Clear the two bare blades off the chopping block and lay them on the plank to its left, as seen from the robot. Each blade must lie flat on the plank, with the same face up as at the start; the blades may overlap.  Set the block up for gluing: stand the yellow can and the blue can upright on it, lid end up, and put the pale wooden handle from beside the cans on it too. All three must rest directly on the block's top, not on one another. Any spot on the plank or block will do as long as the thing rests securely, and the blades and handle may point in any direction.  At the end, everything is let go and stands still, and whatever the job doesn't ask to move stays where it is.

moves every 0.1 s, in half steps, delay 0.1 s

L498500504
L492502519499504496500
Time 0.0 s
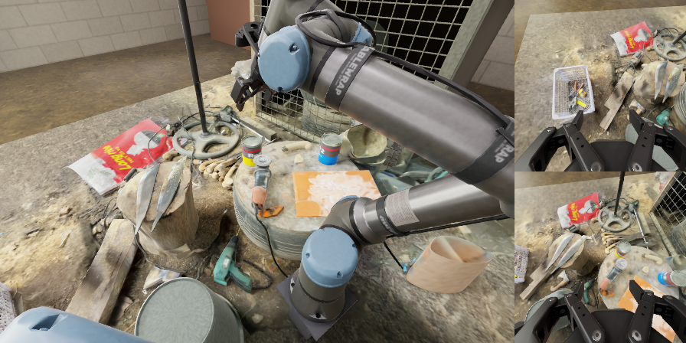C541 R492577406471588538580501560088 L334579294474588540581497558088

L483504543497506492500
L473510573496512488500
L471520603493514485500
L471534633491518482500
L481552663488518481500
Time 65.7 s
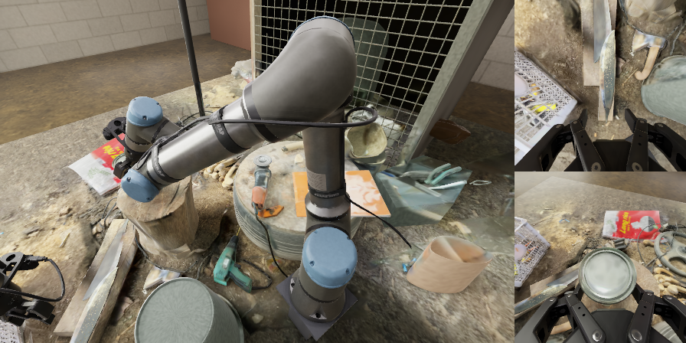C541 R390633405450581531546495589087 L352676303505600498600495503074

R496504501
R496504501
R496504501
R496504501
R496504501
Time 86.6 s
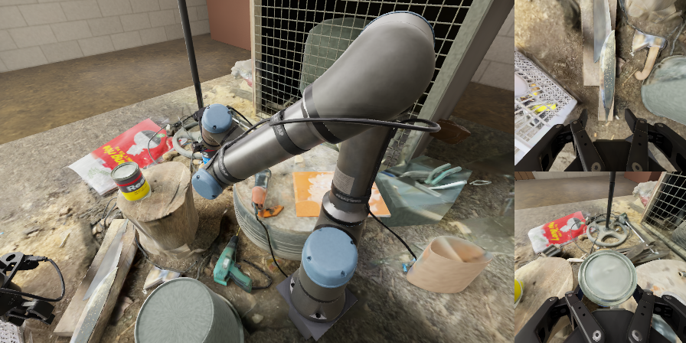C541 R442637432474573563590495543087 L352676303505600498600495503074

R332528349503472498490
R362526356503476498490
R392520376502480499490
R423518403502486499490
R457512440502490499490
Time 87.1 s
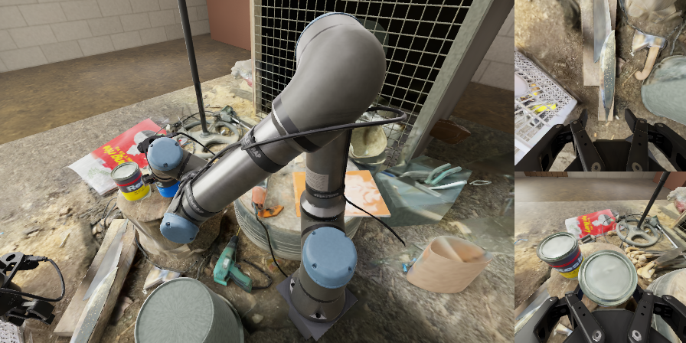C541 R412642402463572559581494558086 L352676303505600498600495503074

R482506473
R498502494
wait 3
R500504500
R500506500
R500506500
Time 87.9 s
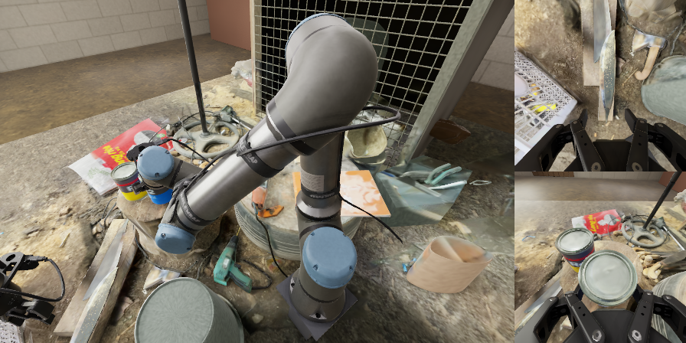C541 R409643399462572558580493560086 L352676303505600498600495503074

R500506500
R502506499
R502506499
R500506500
R500506500
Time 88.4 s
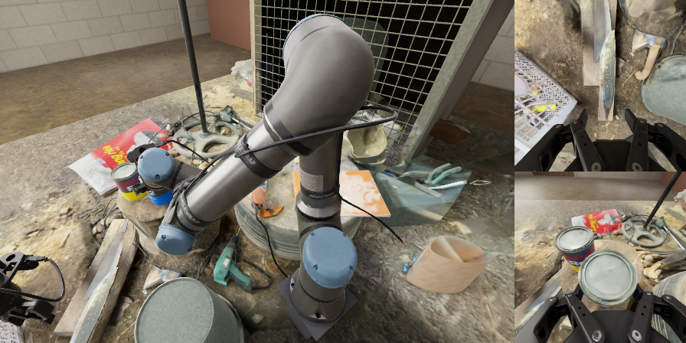C541 R409644399462572558580493560086 L352676303505600498600495503074

R500506500
R502504499
R500506500
R500506500
R500506500
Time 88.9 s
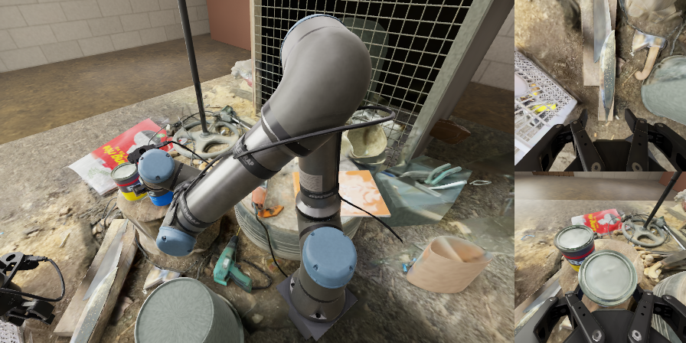C541 R409645399462572558580493560086 L352676303505600498600495503074

R501506502
R501506502
R501506502
R500500500
hold
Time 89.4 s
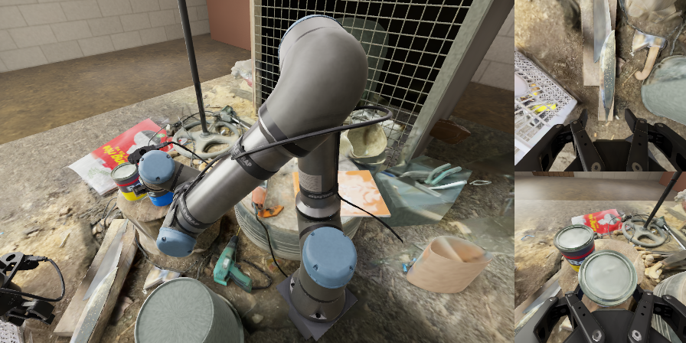C541 R409645399462572558580493560086 L352676303505600498600495503074

hold
hold
R500500500500500500514
hold
R500498500
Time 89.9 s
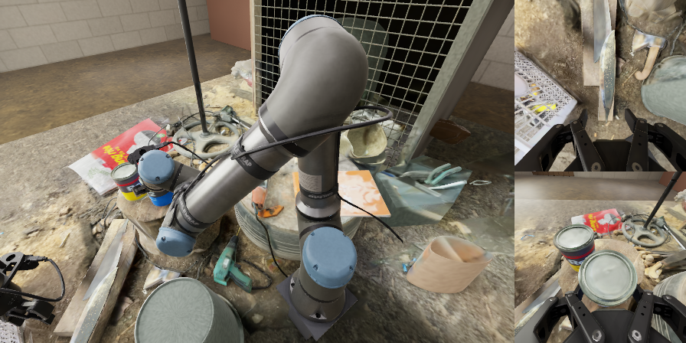C541 R409645399462572558580493560087 L352676303505600498600495503074

hold
hold
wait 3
R509486486
R518474471
R530438454
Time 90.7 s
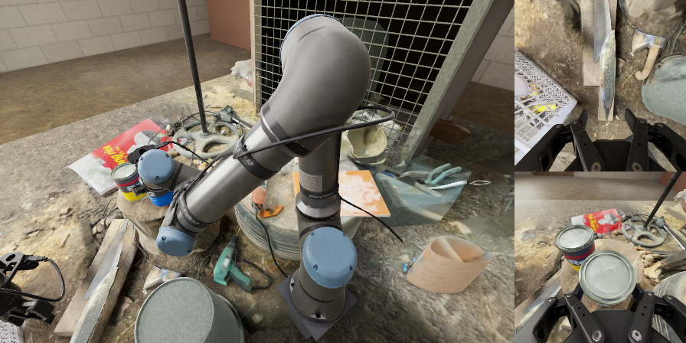C541 R410643397462572558580493560088 L352676303505600498600495503074

R532416450
R541392481501500502468
R544388514501500502468
R562400551497488492470
R573416560492476483485
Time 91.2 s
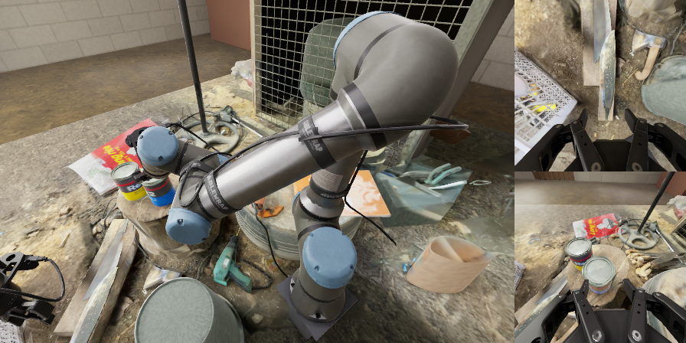C541 R419621395462572558579493561057 L352676303505600498600495503074

R555454546493478485500
R523478520498490494500
hold
hold
hold
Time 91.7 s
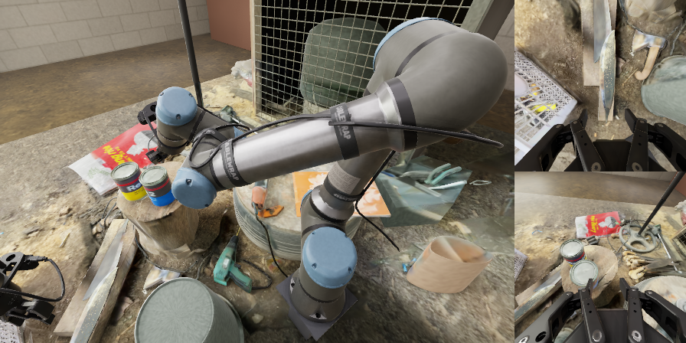C541 R426615401461576552572490568056 L352676303505600498600495503074

hold
R501502502
R502504509500498497500
R506506521502496493500
R508508534503494488500
R512510546502494483500
R517514558503492478500
R522516569502490476500
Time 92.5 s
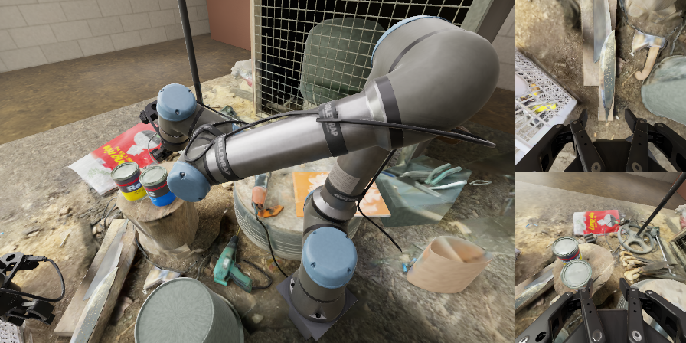C541 R428618408467579552568481571056 L352676303505600498600495503074

R528520577502486473500
R536522586501484472500
R542526594501482469500
R549530601498482468500
R559534606496482468500
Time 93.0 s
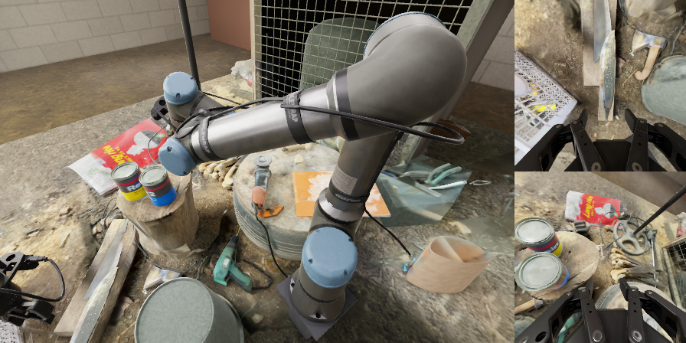C541 R437623428479584550552467578056 L352676303505600498600495503074

R568538612493480468500
R578540614490478467500
R586544616488476469500
R596546613487476470500
R606550613484474472500
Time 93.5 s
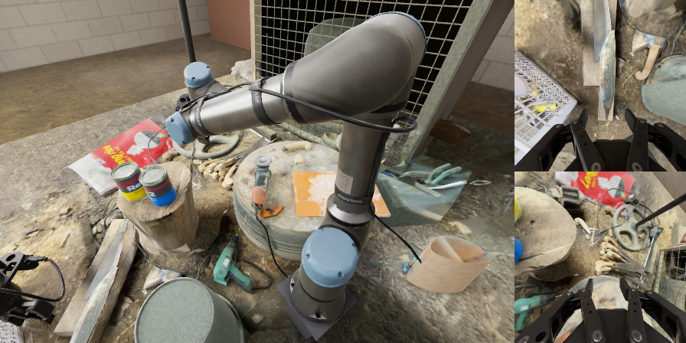C541 R454632453493591541529462588056 L352676303505600498600495503074

R616552608482474473500
R623554605480474477500
R630556597480474480500
R636556592479474486500
R640556584479474489500
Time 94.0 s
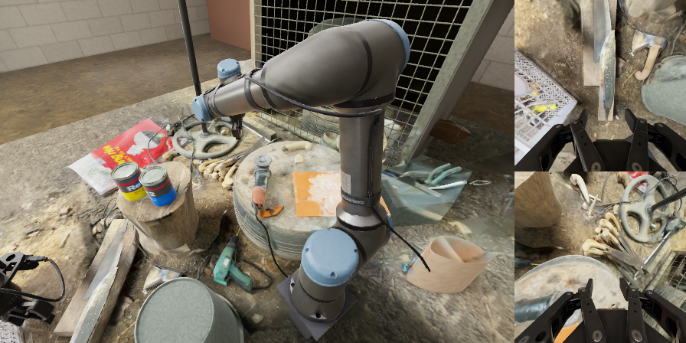C541 R482644476503596526504473596056 L352676303505600498600495503074

R642556573478474491500
R641556563480476493500
R640554554481476495500
R635552548483478498500
R628550538483480501500
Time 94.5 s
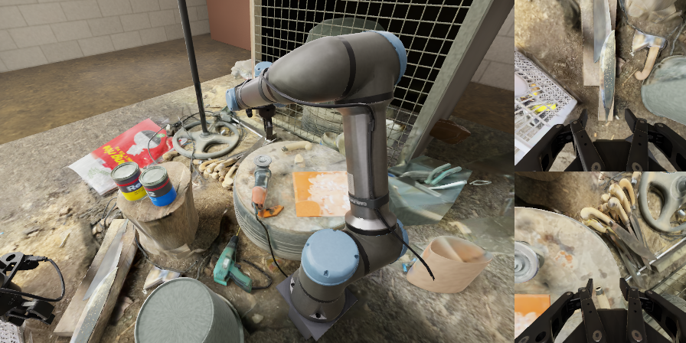C541 R513656491504599512484489598056 L352676303505600498600495503074

R619546530484482502500
R611542523487484503500
R597536519490486503500
R583532512490488503500
R566524507492490503500
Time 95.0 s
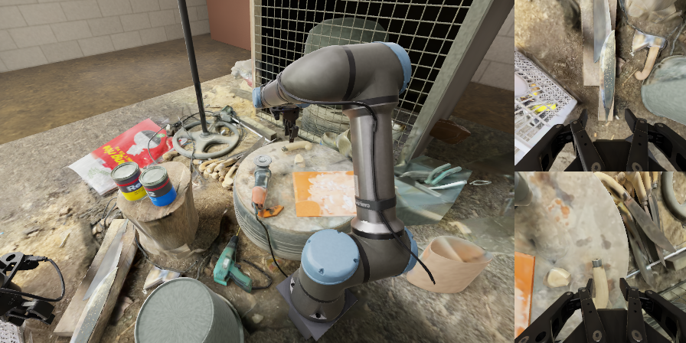C541 R537666496501600502472498596056 L352676303505600498600495503074

R549518505494492502500
R530512503
R512506503
R504502499
hold
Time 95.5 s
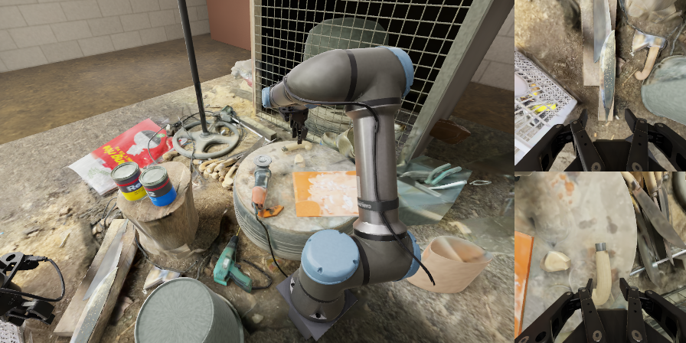C541 R544668497500600500469500595056 L352676303505600498600495503074

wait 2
R502512499500498500500
R503524498500496500500
R503534498500494500500
R503534498
R503534498500496500500
R503530498500496500500
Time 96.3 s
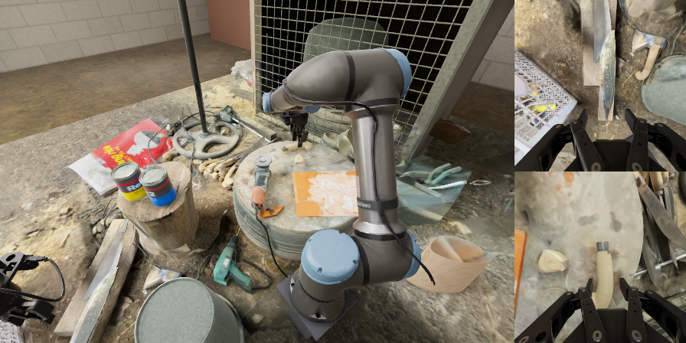C541 R544673497500600500466500594056 L352676303505600498600495503074

R503518498498496501460
R502506499498498501460
R502500499500500500460
R500500500500500500469
R501500502500500500473
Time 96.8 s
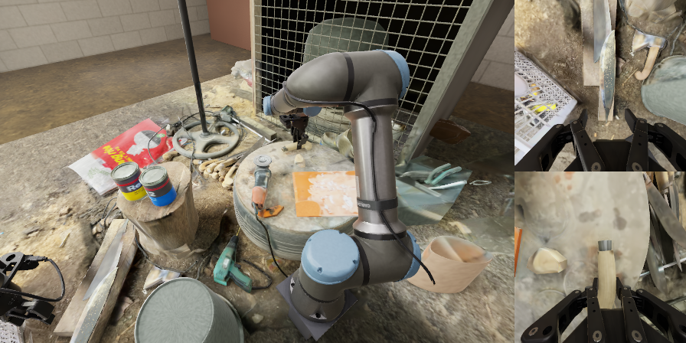C541 R545676496500600500464500593036 L352676303505600498600495503074

R500500500500500500473
R500500500500500500473
hold
hold
hold
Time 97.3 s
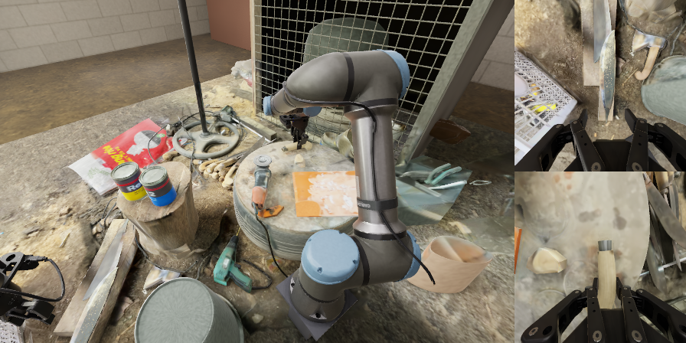C541 R545676496500600500464500593036 L352676303505600498600495503074

hold
R498468501
R498434501
R480396493
R458386484
R424396470503506500490
R409412464503510498490
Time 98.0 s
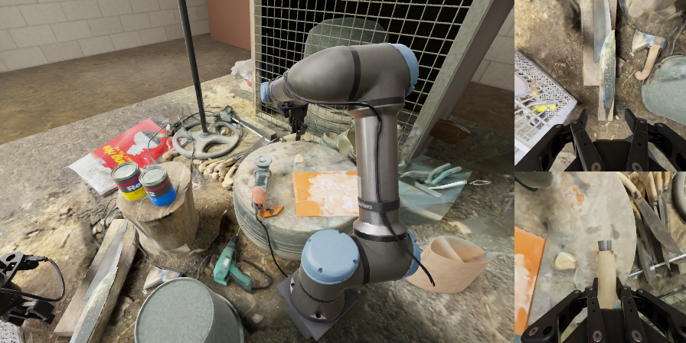C541 R539657494500600499465500594036 L352676303505600498600495503074

R398424455503512498490
R399424457502510499490
R435450471500506500490
R473478488
hold
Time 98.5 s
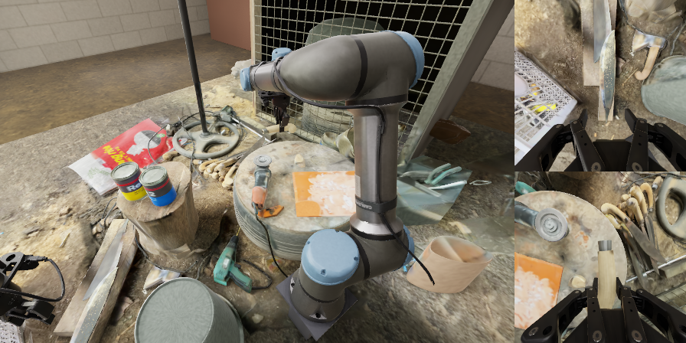C541 R521645486501600500471500596036 L352676303505600498600495503074

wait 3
R488502501
R456504498502502499490
R406508496502506499490
R356512489502508499490
R315518478499512498490
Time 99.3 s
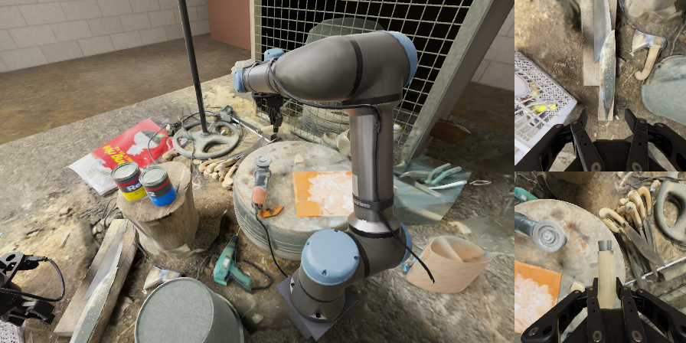C541 R508646486502600501474500597036 L352676303505600498600495503074

R282520463499512498490
R262524443500514497490
R252526423500514497490
R249528403502516496490
R256526385502516496490
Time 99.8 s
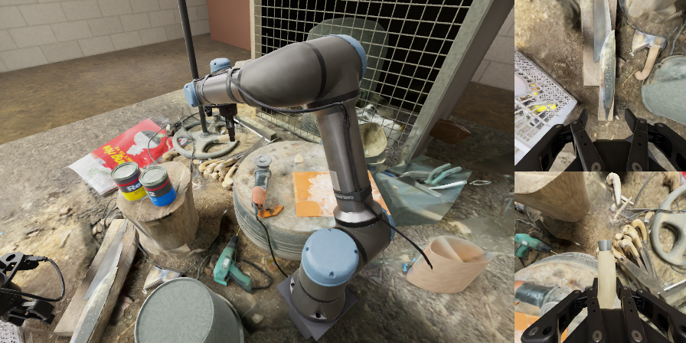C541 R455651472504600501484500599036 L352676303505600498600495503074

R272526370503514498490
R295524364503514498490
R323522368503512498490
R356518381503510498490
R395514406502506499490
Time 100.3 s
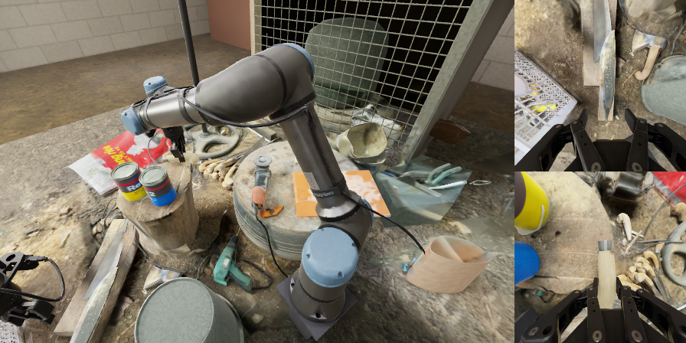C541 R411657443506600503495498600036 L352676303505600498600495503074

R437510440
R472504473
R491500492
hold
hold
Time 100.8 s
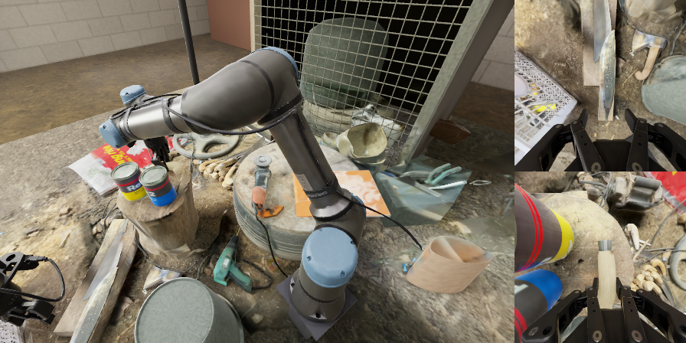C541 R403658436506600503496497600036 L352676303505600498600495503074

hold
R499502498
R499504498
R500504500
R500506500
R500506500
R500506500
R502506499
R502506499
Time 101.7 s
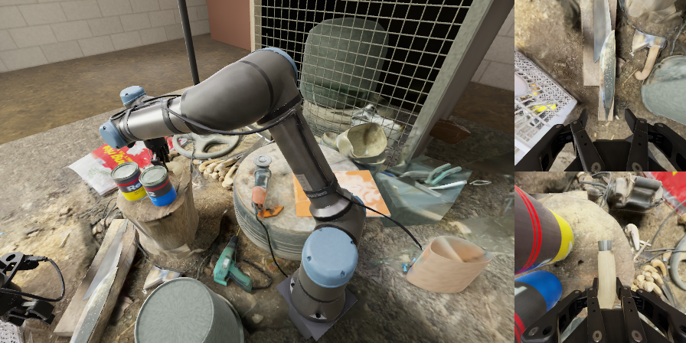C541 R403659436506600503496497600036 L352676303505600498600495503074

R502506499
R500504500
R500506500
R500504500
R500506500
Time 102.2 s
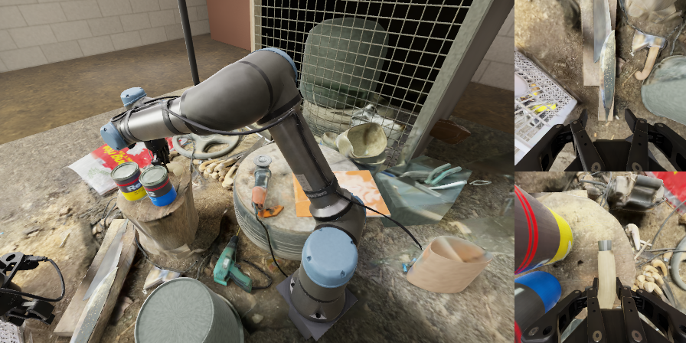C541 R403660436506600503496497600036 L352676303505600498600495503074

R500506500
R500506500
R500504500
R500500500
hold
R502498499
hold
R500498500500500500520
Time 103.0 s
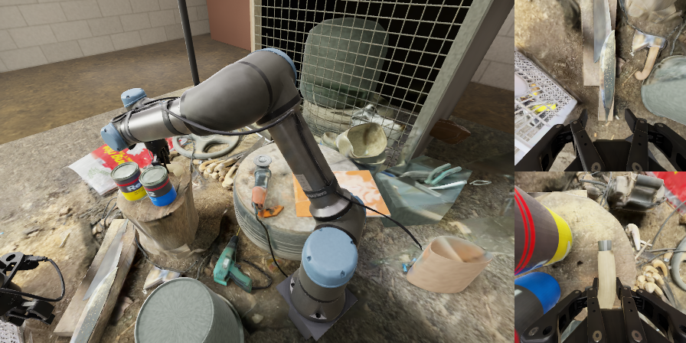C541 R403661436506600503496497600036 L352676303505600498600495503074

R500498500500500500520
R500496500500500500520
R500496500500500500513
R500468500
R500440500
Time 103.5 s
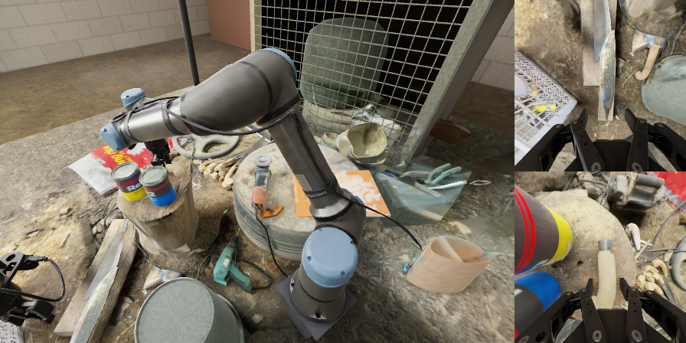C541 R403660436507600503496498600056 L352676303505600498600495503074

R506400508
R514384515
R534374504500500500532
R548378491500500500532
R567390469500500500530
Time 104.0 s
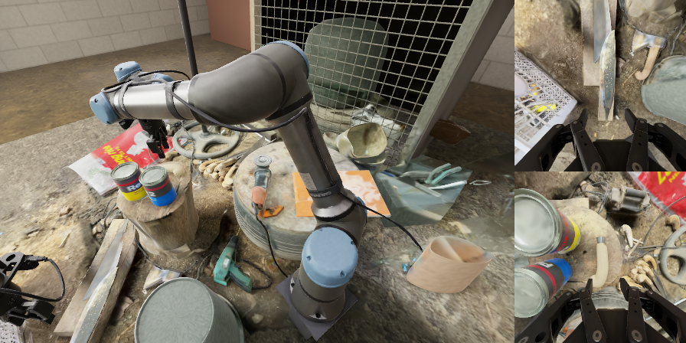C541 R408635436507600503496498600069 L352676303505600498600495503074

R575400460500500500519
R585412450500500500507
R585416447
R556450465
R523478485
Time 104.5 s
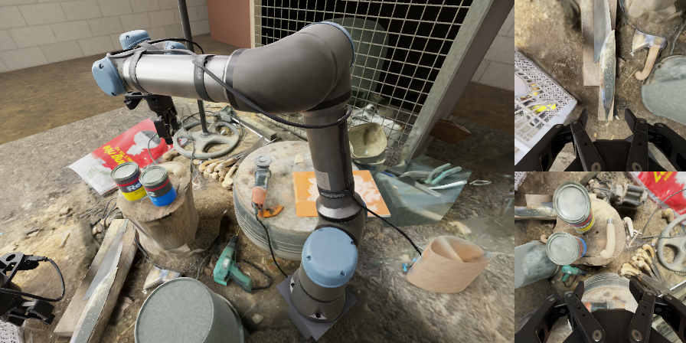C541 R425615426506600503496498600088 L352676303505600498600495503074

hold
hold
hold
hold
hold
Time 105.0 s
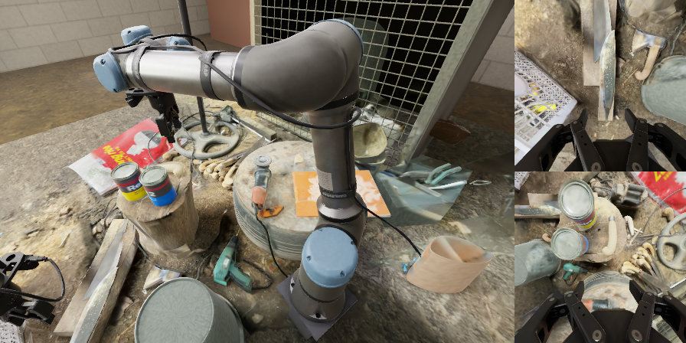C541 R425615426507600503496498600088 L352676303505600498600495503074

hold
hold
hold
hold
hold
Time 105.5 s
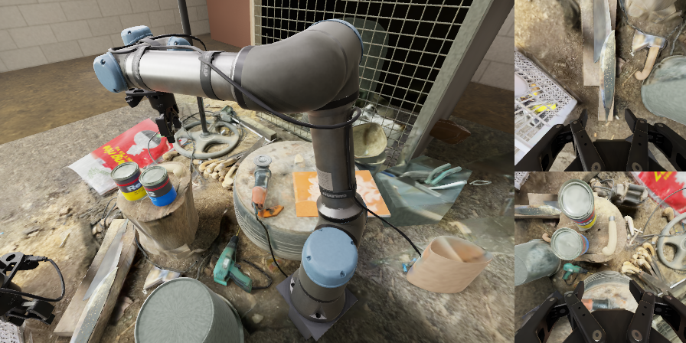C541 R425615426507600503496498600088 L352676303505600498600495503074

hold
hold
hold
hold
hold
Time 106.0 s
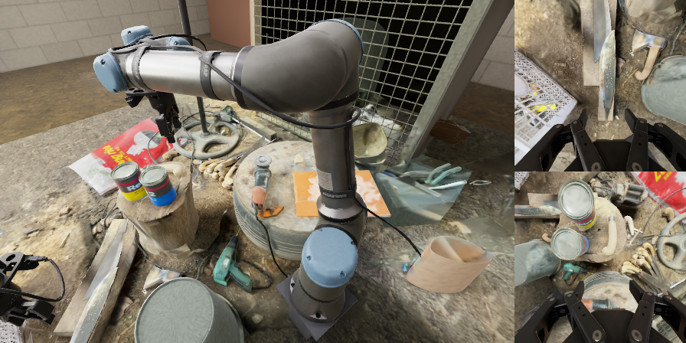C541 R425615426507600503496498600088 L352676303505600498600495503074

done
